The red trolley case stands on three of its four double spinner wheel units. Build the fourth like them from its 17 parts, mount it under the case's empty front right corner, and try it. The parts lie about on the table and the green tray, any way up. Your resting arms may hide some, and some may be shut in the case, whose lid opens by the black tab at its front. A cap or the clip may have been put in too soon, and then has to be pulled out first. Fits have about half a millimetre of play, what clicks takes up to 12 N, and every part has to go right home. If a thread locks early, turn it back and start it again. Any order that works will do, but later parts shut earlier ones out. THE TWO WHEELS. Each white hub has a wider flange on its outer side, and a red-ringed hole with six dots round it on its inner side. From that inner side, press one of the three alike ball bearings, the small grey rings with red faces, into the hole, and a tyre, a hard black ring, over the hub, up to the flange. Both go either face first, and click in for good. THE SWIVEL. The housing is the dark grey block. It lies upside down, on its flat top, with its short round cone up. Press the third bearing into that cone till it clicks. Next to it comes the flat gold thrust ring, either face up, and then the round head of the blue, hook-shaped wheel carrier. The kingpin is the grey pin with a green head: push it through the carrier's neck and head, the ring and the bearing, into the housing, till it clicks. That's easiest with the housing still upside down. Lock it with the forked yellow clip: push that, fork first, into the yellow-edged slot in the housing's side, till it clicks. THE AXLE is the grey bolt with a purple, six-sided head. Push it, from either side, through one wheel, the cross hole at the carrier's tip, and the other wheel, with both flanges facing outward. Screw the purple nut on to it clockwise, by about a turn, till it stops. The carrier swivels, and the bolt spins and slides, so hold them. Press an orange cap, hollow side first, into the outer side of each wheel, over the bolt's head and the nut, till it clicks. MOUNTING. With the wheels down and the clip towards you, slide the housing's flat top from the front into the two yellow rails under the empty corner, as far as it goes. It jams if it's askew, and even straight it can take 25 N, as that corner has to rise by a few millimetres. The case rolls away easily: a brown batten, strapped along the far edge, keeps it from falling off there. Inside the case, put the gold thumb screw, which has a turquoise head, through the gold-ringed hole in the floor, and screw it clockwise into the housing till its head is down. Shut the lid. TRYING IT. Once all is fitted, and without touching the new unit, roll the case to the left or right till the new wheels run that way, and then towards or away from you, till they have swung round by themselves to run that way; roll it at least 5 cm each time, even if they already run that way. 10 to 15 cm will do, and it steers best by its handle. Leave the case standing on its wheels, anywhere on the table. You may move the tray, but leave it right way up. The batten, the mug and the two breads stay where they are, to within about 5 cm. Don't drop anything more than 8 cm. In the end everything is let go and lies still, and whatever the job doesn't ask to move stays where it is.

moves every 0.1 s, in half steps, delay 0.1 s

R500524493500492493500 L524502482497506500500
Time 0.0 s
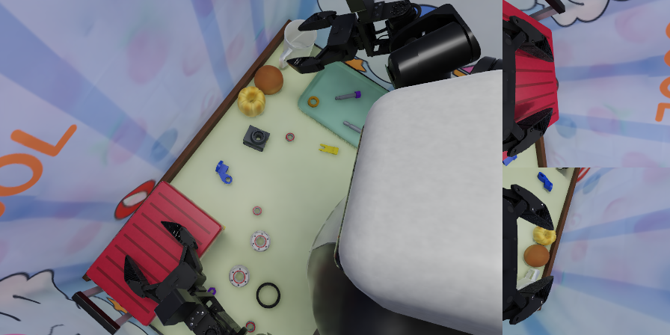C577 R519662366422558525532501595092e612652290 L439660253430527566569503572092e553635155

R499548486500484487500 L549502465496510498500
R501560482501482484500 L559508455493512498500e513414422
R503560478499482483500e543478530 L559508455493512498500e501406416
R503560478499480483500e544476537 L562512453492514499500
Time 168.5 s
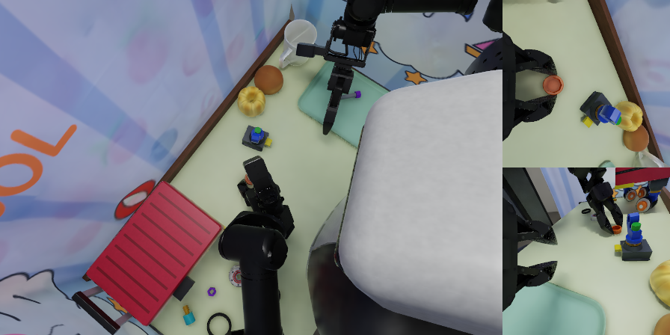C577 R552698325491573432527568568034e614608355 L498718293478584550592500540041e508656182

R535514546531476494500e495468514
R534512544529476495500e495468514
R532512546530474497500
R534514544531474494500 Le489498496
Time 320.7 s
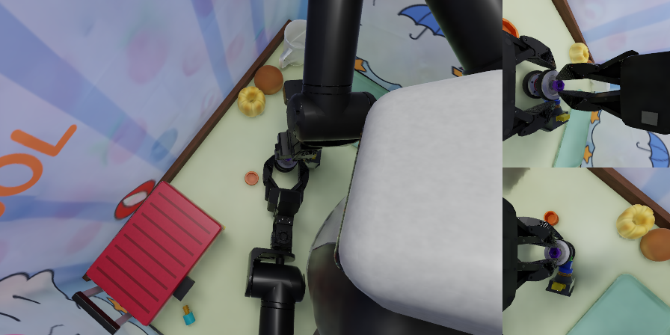C577 R524699304500600505600500510022e536571348 L525703307513534593599500486067e509650166

L499510496
L499510496
L499510496
L499510496
L499510496
L499510496
L499510496
L499510496
L499510496
L499510496
L499510496
L499510496
R500500500500498500507 L499510496
L499510496
L499510496
L499510496
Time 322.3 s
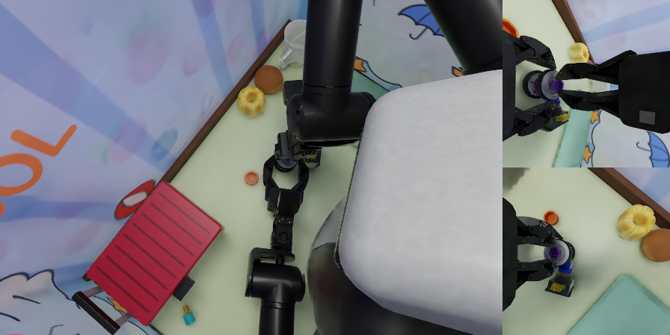C577 R524699304500600505599500511022e536571348 L525703307513534593599500486067e509650166

L499510496
L499510496
R500502500 L499510496
R500504500 L499510496
R500504500 L499510496
R500506500 L499510496
R500506500 L499510496
R500506500500548503500 L499510496
R500506500499594506500e556620547 L499510496
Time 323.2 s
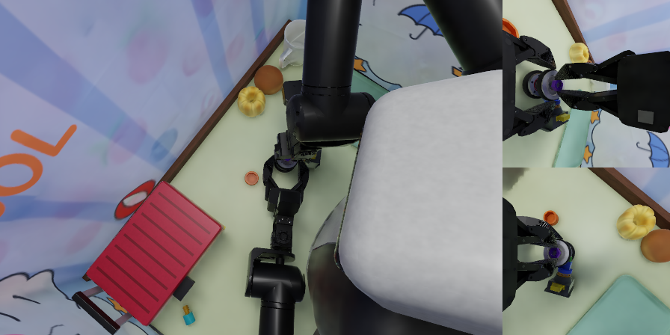C577 R524700305500600506600500504022e537573349 L525703307513534593599500486067e509650166

R499506496496612505500 L499510496
R498506494496616505500 L498510494
R498506497498622504500 L499510496
R497506500498628504500 L499510496
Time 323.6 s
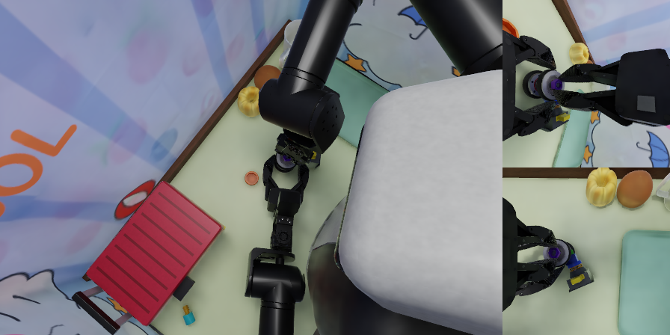C577 R523700304499600505572504431022e549591357 L525703307513534593599500486067e509650166

R501506504499628506500 L499510496
R502506503501616504500 L499510496
R504506502501610504500e575524518 L501510494
R504504502499610506500e574528514 L501510494
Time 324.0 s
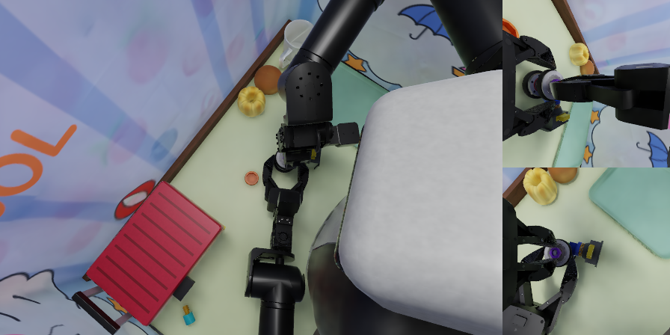C577 R523700304500600506492505400022e563598362 L524703307513534593599500487067e509650166

R507504502499610506500 L501510494
R506504501498610504500 L501510494
R506504498498610504500 L501510494
R504504499499604506500 L501510494
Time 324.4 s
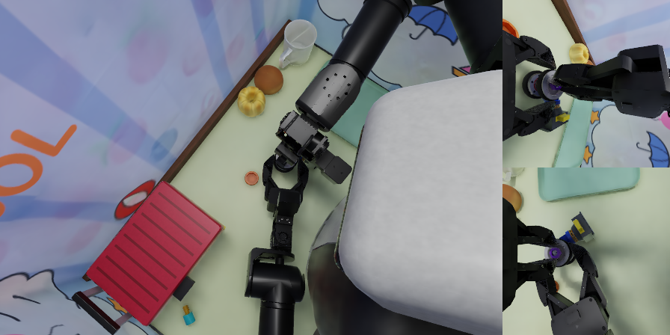C577 R523701305500600505422503437022e574605362 L524703307513534593599500487067e509650166

R506504498498564504500 L501510494
R505504496498566504500 L501510494
R503504500500594503500 L501510494
R503504498498564501514e477542477 L501510494
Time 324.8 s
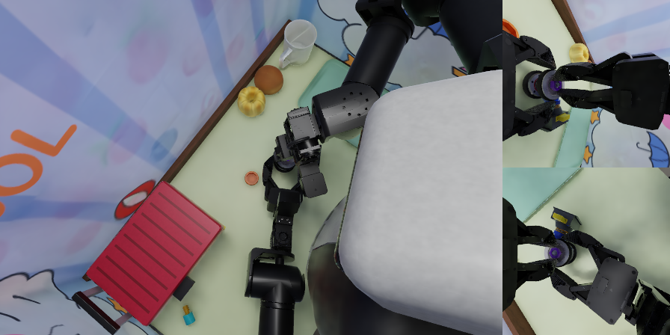C577 R523701305499600505402500481022e576613359 L524703307513534593599500487067e509650166

R502504496498522501508 L501510494
R503502498500502500505 L501510494
L501510494
L501510494
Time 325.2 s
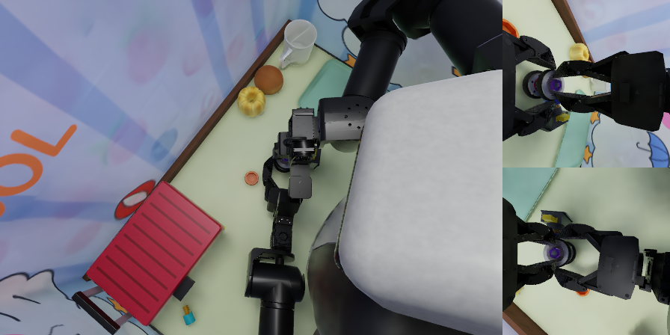C577 R524701304499600505400499500030e574617357 L524703307513534593599500486067e509650166

L501510494
R500498500 L501510494
R500494500 L501510494
R500496500500456497500 L501510494
R498498501502416496500 L501510494
R500500513503442498500 L501510494
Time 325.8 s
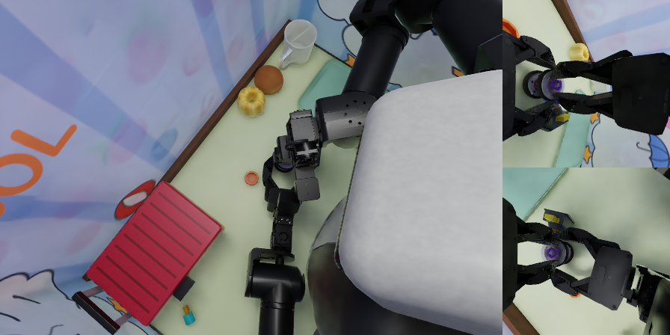C577 R524701303500600504405501469030e575613359 L524703307513534593599500486067e509650166

R498498514502438496500 L500510497
R499500506501408494500 L500510497
R495498514502394496500 L499510496
R497500512502392496500 L499510496
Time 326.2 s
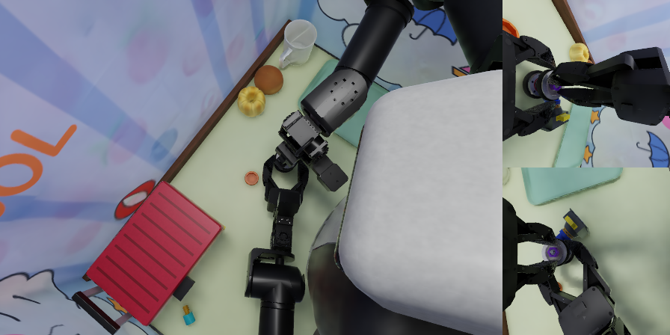C577 R524701303500600504439503421029e572603362 L524703307513534593599500486067e509650165

R496500511502392496500 L500510497
R494500509502394496500 L500510497
R495500506504394495500e407446481 L499510496
R495500506504394495500e405448472 L499510496
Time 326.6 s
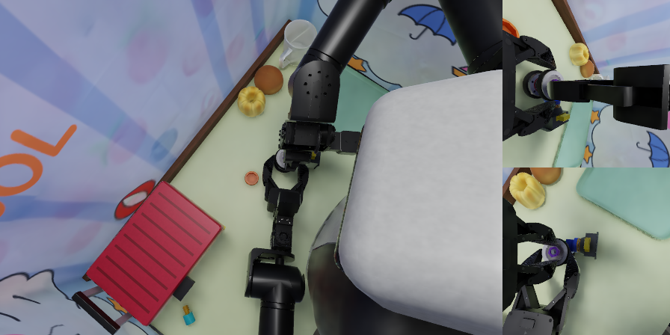C577 R524701304499600504514504401029e559593361 L524703307513534593599500486067e509650165

R498498507502392493500 L500510497
R499498506502394493500 L500510497
R496498501502394496500 L499510496
R496498498499392496500 L499510496
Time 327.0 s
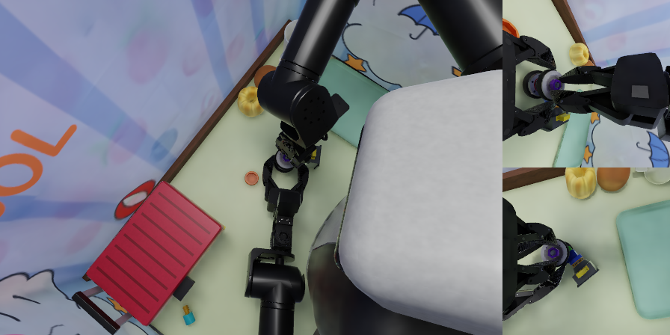C577 R524701305500600505580503441029e544585355 L524703307513534593599500486067e509650165

R496496495499400496500 L500510497
R502496499502434496500e470452480 L500510497
R504496502502424496500e461424469 L499510496
R503498508503448498500 L499510496
